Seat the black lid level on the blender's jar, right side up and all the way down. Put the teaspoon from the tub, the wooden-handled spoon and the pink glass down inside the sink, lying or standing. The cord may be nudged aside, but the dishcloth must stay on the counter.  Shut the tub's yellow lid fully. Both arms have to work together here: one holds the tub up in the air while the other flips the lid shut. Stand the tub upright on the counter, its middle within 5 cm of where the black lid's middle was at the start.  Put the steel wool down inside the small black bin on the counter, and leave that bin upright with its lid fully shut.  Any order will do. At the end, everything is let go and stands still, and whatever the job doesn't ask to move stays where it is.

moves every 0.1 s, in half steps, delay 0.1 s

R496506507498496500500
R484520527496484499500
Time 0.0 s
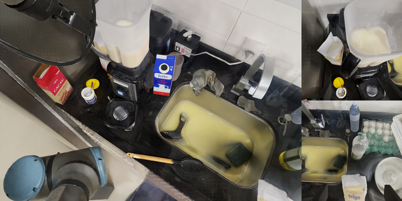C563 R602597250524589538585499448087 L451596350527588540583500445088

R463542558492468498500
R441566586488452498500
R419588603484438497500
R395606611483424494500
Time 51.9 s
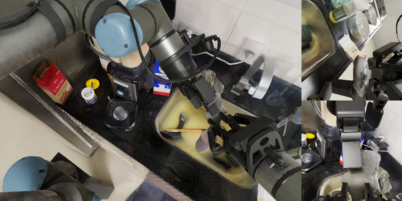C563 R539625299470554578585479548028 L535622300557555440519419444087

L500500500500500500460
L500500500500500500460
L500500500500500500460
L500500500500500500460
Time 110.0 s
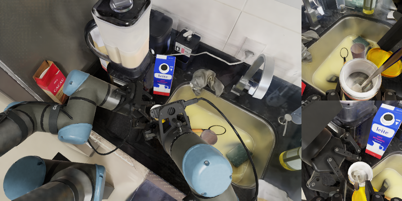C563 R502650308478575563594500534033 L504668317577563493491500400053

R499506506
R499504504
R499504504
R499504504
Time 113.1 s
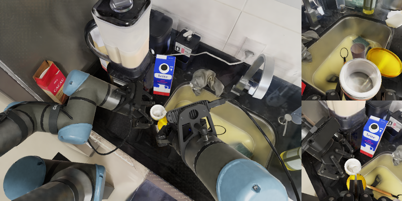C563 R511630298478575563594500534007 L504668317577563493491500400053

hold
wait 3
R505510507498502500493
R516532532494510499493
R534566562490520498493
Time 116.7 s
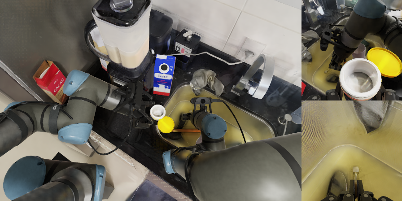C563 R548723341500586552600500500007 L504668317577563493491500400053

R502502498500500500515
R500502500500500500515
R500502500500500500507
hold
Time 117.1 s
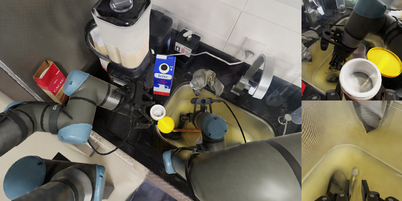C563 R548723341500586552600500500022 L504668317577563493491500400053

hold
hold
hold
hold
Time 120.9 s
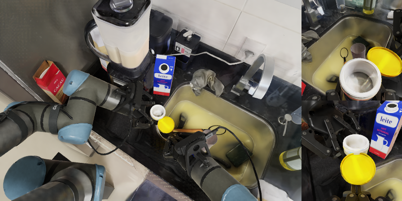C563 R511664301459556572587500550000 L504668317577563493491500400053

R496442507
R493444515
R486450528
R480458535
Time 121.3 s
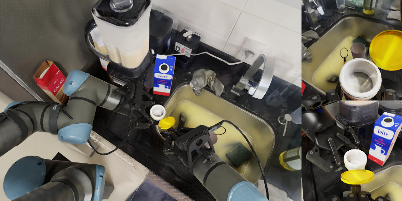C563 R511654302459556572587500550000 L504668317577563493491500400053

R480472537
R483482531
R486488526
R489490522
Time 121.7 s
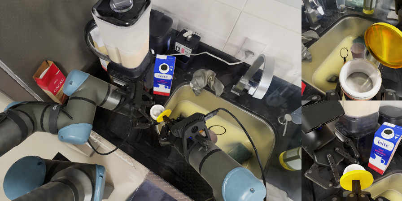C563 R507649309459556572587500550000 L504668317577563493491500400053

R490492520
R492494521
R492494519
R492496517
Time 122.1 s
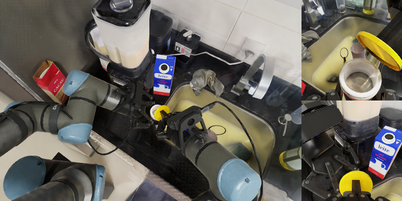C563 R505647312459556572587500550000 L504668317577563493491500400053

R495496515
R495496515
R498496512
R498502510
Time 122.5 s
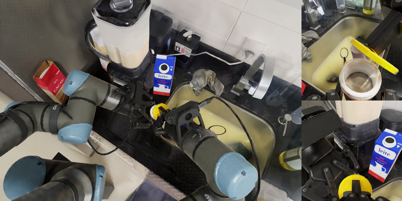C563 R504647314459556572587500550000 L504668317577563493491500400053

R500506508
R498508508
R498506508
R498506508
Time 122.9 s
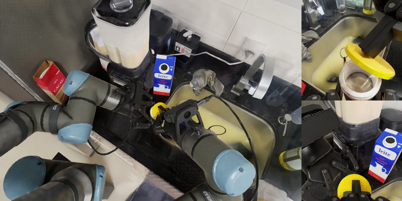C563 R504648316459556572587500550000 L504668317577563493491500400053

R498504508
R501504506
R501502506
R501502504
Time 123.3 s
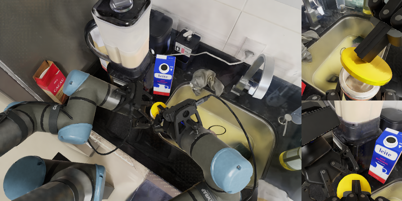C563 R503649317459556572587500550000 L504668317577563493491500400053

R499502504
R499504504
R499504506
R499504506
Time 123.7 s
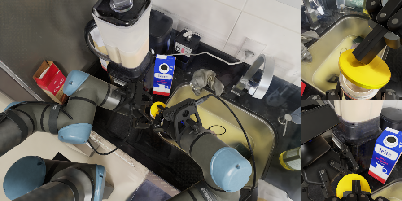C563 R503649317459556572587500550000 L504668317577563493491500400053

R501502506
R501502504
R501502506
R499504506
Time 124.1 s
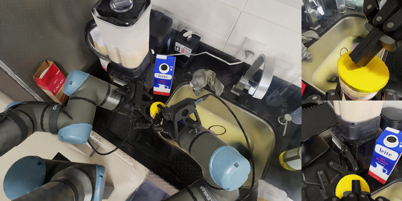C563 R503650318459556572587500550000 L504668317577563493491500400053

R499502504
hold
hold
hold
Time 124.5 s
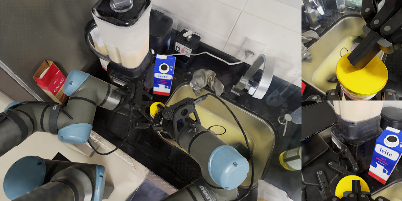C563 R503651318459556572587500550000 L504668317577563493491500400053

hold
R502500502
R502502502
R500504500
R500508500
R500508500
R500510500
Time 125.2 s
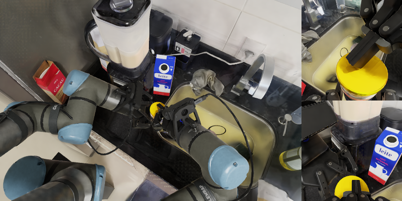C563 R503651319459556572587500549000 L504668317577563493491500400053

R500508498
R500508498
R500508498
R500508498
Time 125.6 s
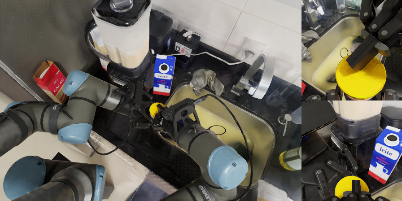C563 R503652319459556572587500549000 L504668317577563493491500400053

R500510498
R500508500
R500510500
R500500500
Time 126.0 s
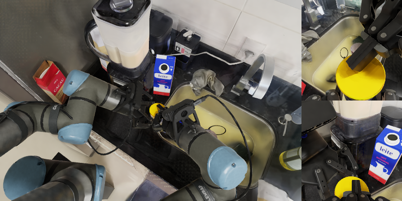C563 R503653319459556572587500549000 L504668317577563493491500400053

hold
R500498500
hold
hold
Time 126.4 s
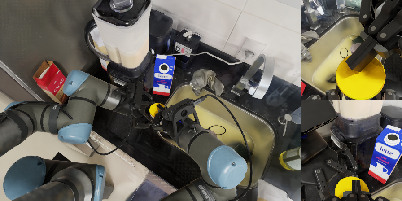C563 R503652319459556572587500549000 L504668317577563493491500400053

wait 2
R519476479502500500540
R539450459502500500540
R552432446502500500540
R552434446500500500537
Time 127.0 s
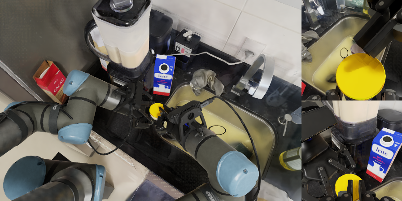C563 R507647314459555572587500549019 L504668317577563493491500400053

R550434445500500500524
R552434446500500500512
R552434446
R552436446
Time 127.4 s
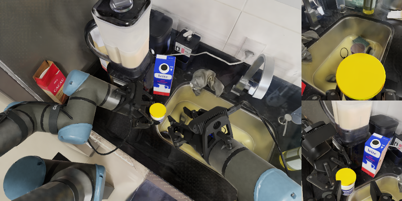C563 R517634305459555573587500550050 L504668317577563493491500400053

R532460464
R513484486
hold
hold
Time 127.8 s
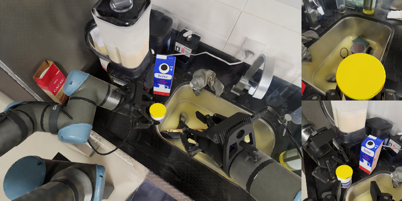C563 R522627299459555573587500549050 L504668317577563493491500400053

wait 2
L494506501
L476518507
L455534511500500502490
L438544513
L431548508
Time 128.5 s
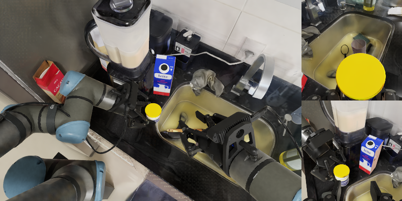C563 R522627299459555572587500550050 L497673318577564493491500400053

L432546502
L441540498
L454532494498500498490
L473520494
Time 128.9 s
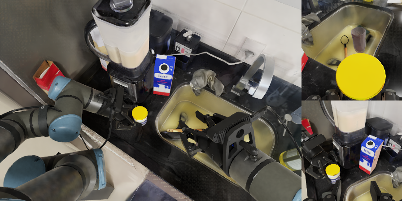C563 R522627299459555572587500550050 L486681319577564493491500400053

L489508496
hold
hold
hold
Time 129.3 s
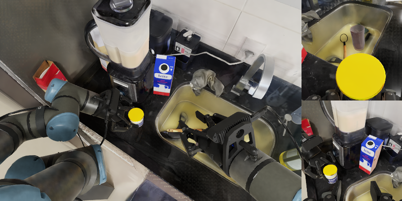C563 R522627299459555572587500550050 L484681318577563493491500400053

hold
L481514510
L439540526
L405562535
L415554527
L457528511
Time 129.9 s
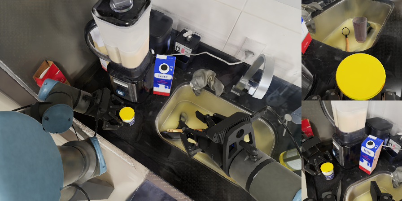C563 R522627299459555572587500550050 L473689322577563493491500400053

L489506502
hold
hold
hold
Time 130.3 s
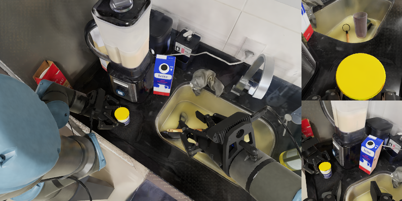C563 R522627299459555572587500550050 L470691323577563493491500400053

hold
L500502500
L500504500
L500504500
L500504500
L500506500
L500506500
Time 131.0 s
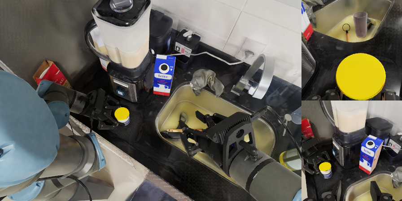C563 R522627299459555573587500550050 L470692323577563493491500400053

L500504500
L500504500
L500504500
L500504500
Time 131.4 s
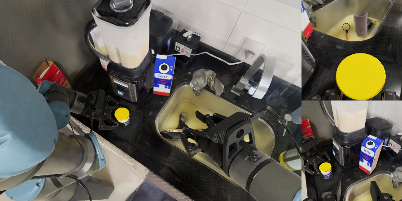C563 R522627299459555573587500550050 L470693323577563493491500400053

L500500500
hold
L500498500
hold
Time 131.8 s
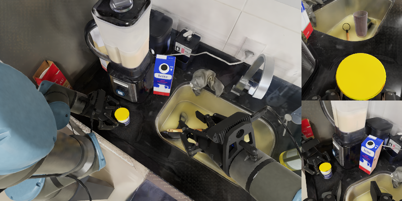C563 R522627299459555573587500550050 L470693323577563493491500400053

hold
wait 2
L500500500500500500523
L500500500500500500523
L500500500500500500523
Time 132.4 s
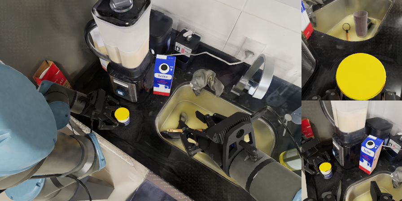C563 R522627299459555573587500550050 L470692323577563493491500400057

L500500500500500500515
hold
hold
hold
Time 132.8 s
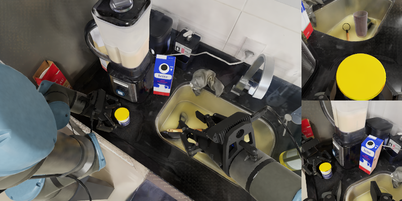C563 R522627299459555573587500550050 L470692323577563493491500400076

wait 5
L500478500
L500458500502500502500
L500442500501500504500
L502444498501500506500
L502444500
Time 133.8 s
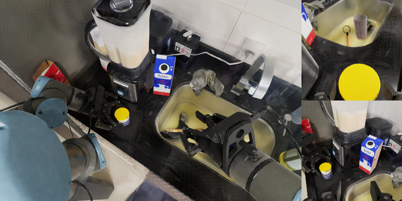C563 R522627299459555573587500550050 L470685323576564493491500400076

L502444500501500504500
L500444500
L500444498501500506500
L500444500
